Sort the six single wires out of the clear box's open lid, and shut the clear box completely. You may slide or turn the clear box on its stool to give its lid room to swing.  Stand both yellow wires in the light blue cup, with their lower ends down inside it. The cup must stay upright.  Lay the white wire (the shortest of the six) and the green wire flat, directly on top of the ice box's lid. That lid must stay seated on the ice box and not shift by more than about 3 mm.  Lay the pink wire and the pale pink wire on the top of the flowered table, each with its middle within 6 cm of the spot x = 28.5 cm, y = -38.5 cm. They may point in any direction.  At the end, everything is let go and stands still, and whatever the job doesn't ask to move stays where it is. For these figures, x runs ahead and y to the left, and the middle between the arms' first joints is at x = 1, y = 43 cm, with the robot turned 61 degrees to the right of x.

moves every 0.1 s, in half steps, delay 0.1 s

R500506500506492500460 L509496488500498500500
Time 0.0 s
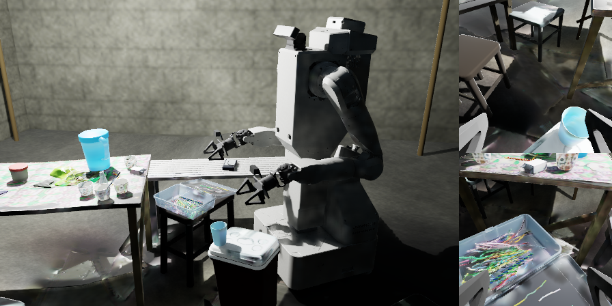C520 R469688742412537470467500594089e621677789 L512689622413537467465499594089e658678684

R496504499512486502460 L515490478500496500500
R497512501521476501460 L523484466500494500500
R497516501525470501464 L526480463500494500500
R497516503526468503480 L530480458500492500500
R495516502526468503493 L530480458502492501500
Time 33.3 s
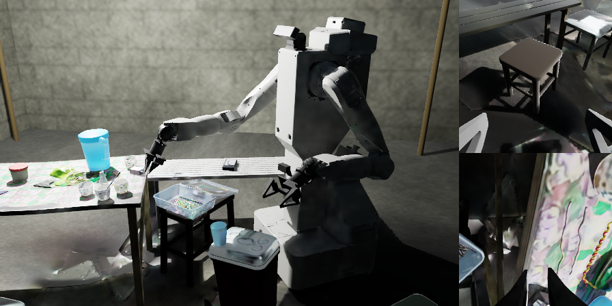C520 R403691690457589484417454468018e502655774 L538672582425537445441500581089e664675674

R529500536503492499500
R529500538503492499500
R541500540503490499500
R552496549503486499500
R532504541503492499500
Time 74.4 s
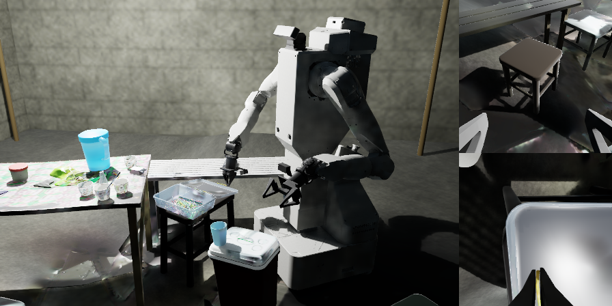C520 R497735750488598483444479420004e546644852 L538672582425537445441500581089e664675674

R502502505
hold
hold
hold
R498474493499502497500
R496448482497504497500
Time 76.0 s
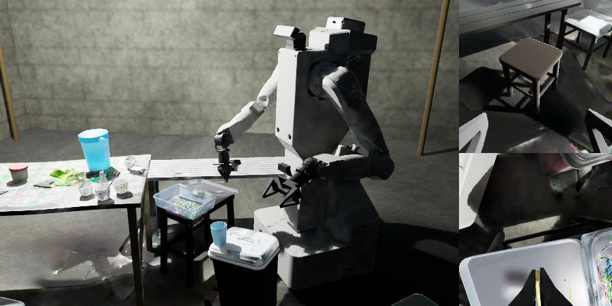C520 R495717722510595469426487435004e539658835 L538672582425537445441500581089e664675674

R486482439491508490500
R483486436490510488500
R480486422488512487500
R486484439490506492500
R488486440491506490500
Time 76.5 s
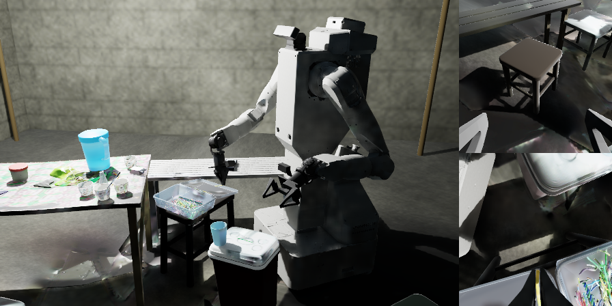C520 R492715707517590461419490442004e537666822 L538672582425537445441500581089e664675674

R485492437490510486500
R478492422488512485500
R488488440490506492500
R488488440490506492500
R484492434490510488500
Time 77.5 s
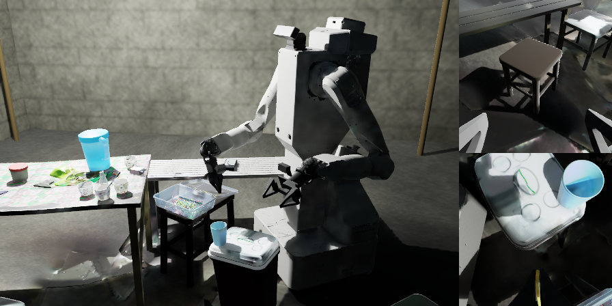C520 R489712680529579446411501454004e535675798 L538672582425537445441500581089e664675674

R488488440490508492500
R490488441491508490500
R484492434490510488500
R478492426490512488500
R490488439493506491500
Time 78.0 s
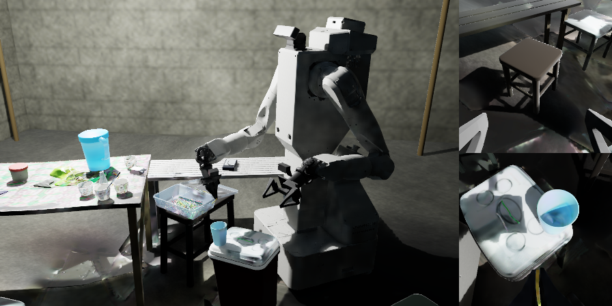C520 R485712665532571437408508462004e536678784 L538672582425537445441500581089e664675674

R500488449494504493500
R501492458
R501496462496504499500
R502494467
R500494472
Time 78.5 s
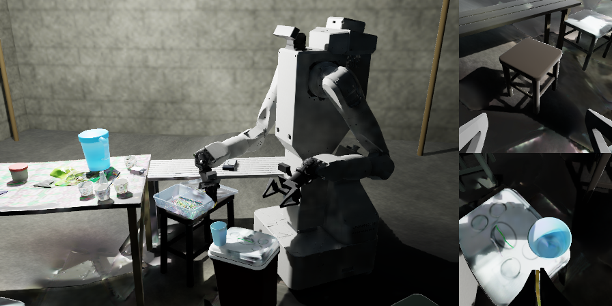C520 R485711652534566432407512466004e536679773 L538672582425537445441500581089e664675674

R497496478498502499500
R497494480
R499496480
R498496482
R499496480498502499500
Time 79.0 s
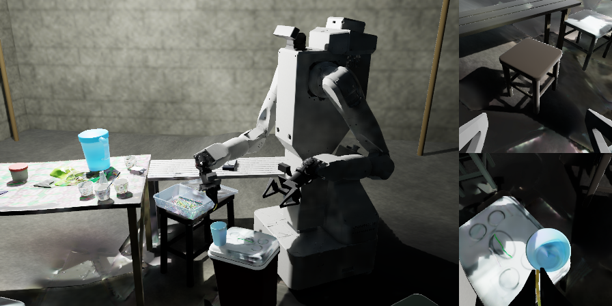C520 R486711648534565432407513467004e537679769 L538672582425537445441500581089e664675674

R498496487
R496496492
R497496497
R496496499
R496496499
R496496499
R496498499
R496498499
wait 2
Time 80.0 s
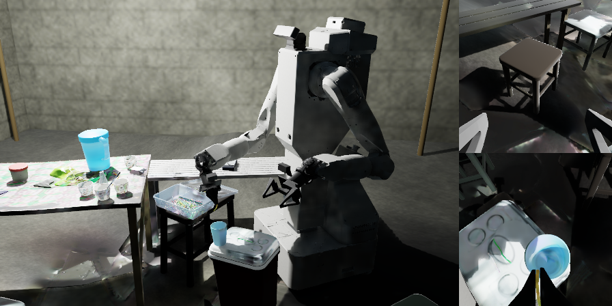C520 R486711646534564431407514467004e537679767 L538672582425537445441500581089e664675674

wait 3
R506502477
R513504452
R520512433
R526518424
R518516445
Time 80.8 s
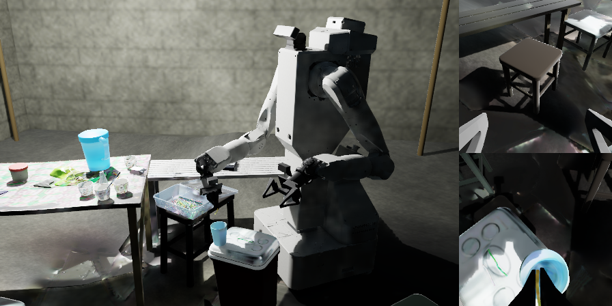C520 R487712639533564431406514468004e537678762 L538672582425537445441500581089e664675674

R508530471
R502544490
R499536497
R502534501
R503532499
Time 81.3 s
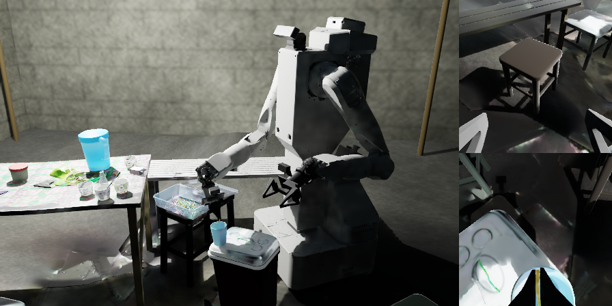C520 R489720632534564431406514468004e538678755 L538672582425537445441500581089e664675674

R505532498
R504522501
R502516501
R503518499
R504520499
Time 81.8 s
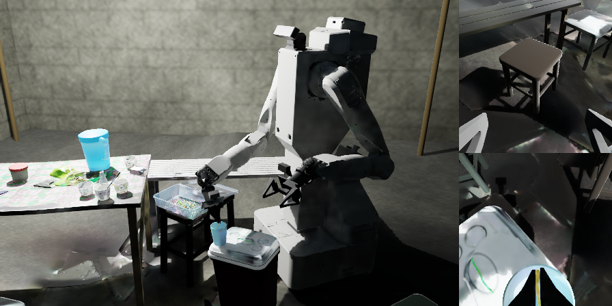C520 R489725631533564431406514468004e538678754 L538672582425537445441500581089e664675674

R504518499
R504518499
R503518499
R504514499e493498502
R504508501e494498504
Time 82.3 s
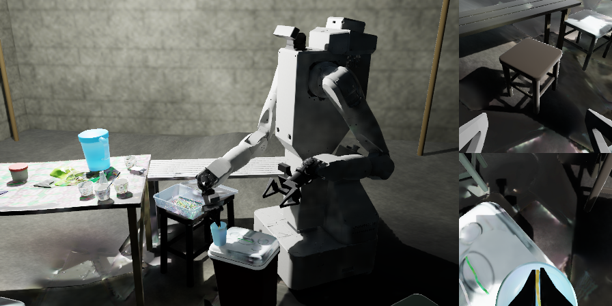C520 R489728631533564431406514468004e539678753 L538672582425537445441500581089e664675674

hold
R497500503
R497502503
hold
hold
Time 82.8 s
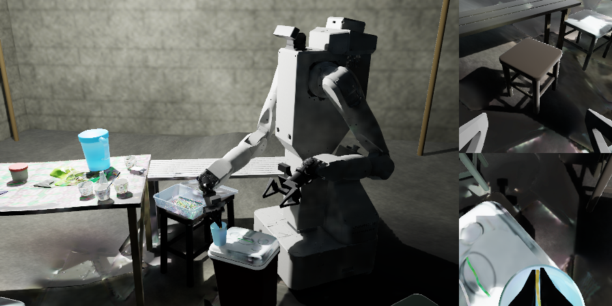C520 R490730631534564431407514467004e538678753 L538672582425537445441500581089e664675674

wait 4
R500500500500500500506
R500500500500500500506
R500500500500500500505
hold
hold
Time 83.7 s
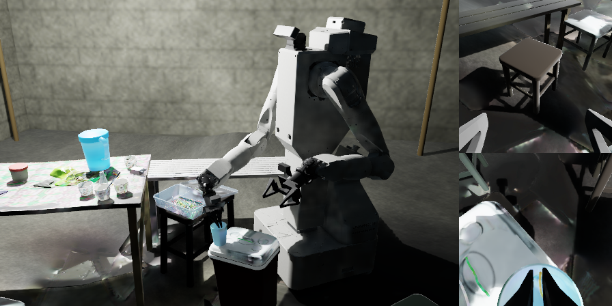C520 R490730631533564431406514467008e538678754 L538672582425537445441500581089e664675674

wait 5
R496476511501498503500
R491454524
R486456550505494508500
R486474567508492514500
R485488575512490515500
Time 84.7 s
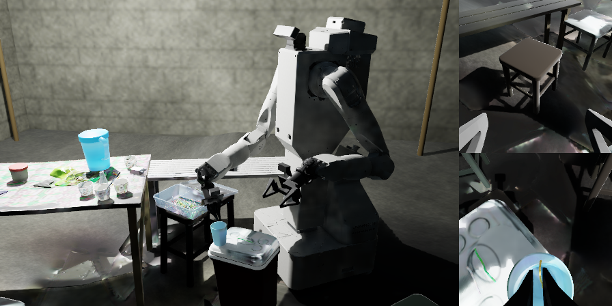C520 R488723635533565432407511465009e537678758 L538672582425537445441500581089e664675674

R489498577512488515500
R493504578513488517500
R490506579513488517500
R490504579513486517500
R490506579513486517500
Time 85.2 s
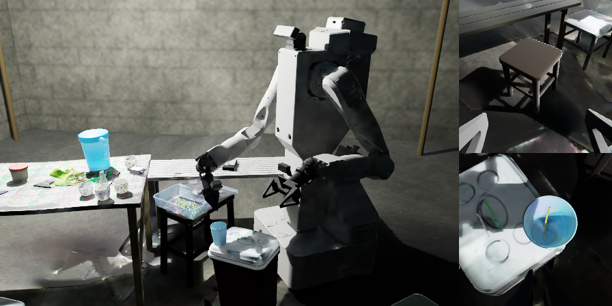C520 R484722655528577443410501456009e531676775 L538672582425537445441500581089e664675674

R491504578513486517500
R488502579510486519500
R488502579510486519500
R490504579513488517500
R492506580513488517500
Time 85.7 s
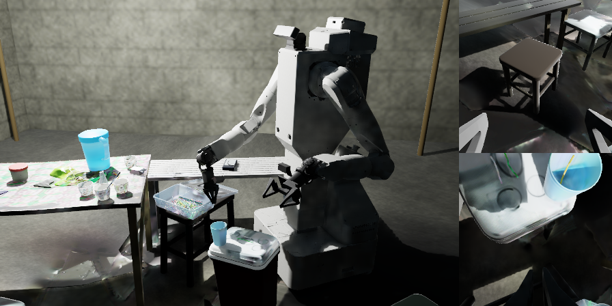C520 R481722674521586454417491445009e527673791 L538672582425537445441500581089e664675674

R494506579513486517500
R494504579513486517500
R494506579513486517500
R494504579513486517500
R492506580513486517500
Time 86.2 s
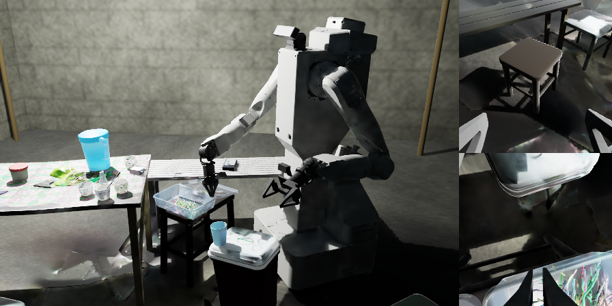C520 R478722693511593465426484435009e525667806 L538672582425537445441500581089e664675674

R494506581512486515500
R496508580512488515500
R496508580513488517500
R498510580513486517500
R498506574512486515500
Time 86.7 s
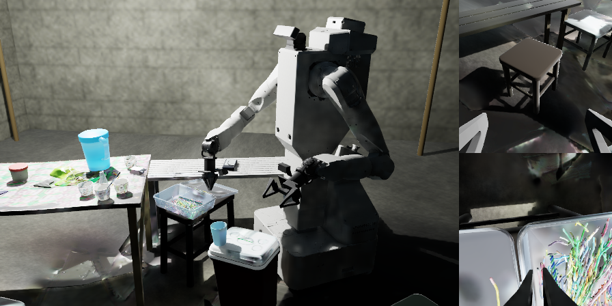C520 R475723711499597476437481425009e525659820 L538672582425537445441500581089e664675674

R497506565510490512500
R500506551507492509500
R503518533504494506500
R506528519503496503500
R507530511503498503500
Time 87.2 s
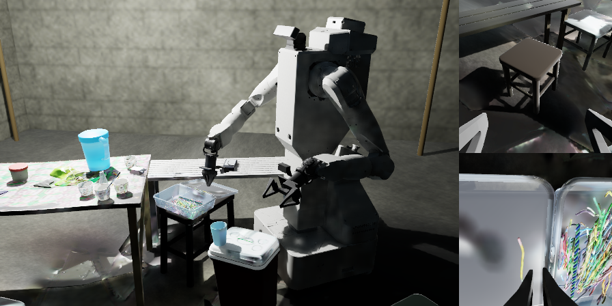C520 R472724724491598482445480419009e526653830 L538672582425537445441500581089e664675674

R507526511
R505522508502498501500
R504520506
R504520506502498501500
R504518506
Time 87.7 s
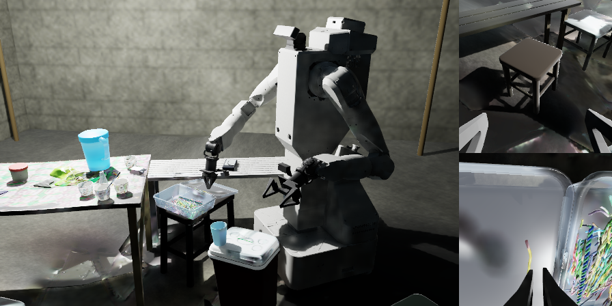C520 R472728726489598483447480418009e527654830 L538672582425537445441500581089e664675674

R507516505502498501500
R509512503
R508508501
R509506499
R509506499
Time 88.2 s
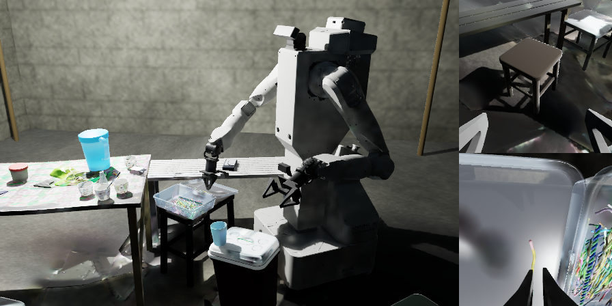C520 R471730727488598484448480417009e527654830 L538672582425537445441500581089e664675674

R506506500
R506506500
R506506500
R504504499
hold
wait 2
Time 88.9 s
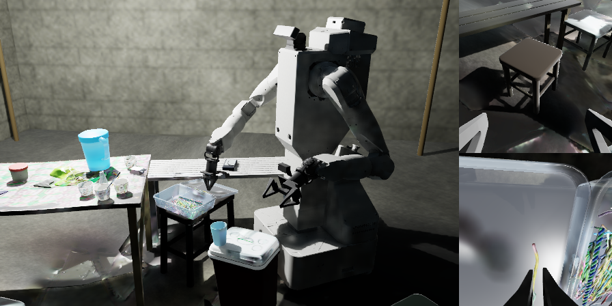C520 R472731727488598484448480417009e527654830 L538672582425537445441500581089e664675674

R501506498500498500510
R499512497500498500510
R498508499500498500506
R496506499
R496508499
R496510499
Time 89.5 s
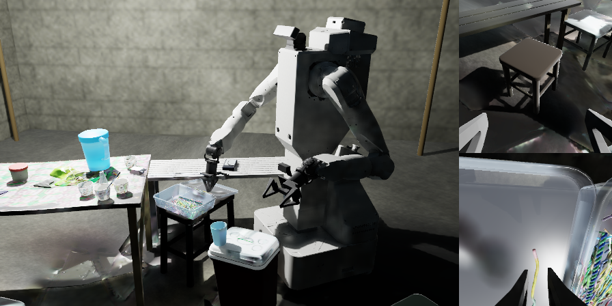C520 R472733727489598484449480416017e527655830 L538672582425537445441500581089e664675674

R499512497
R498512495
R497512497
R500500500
hold
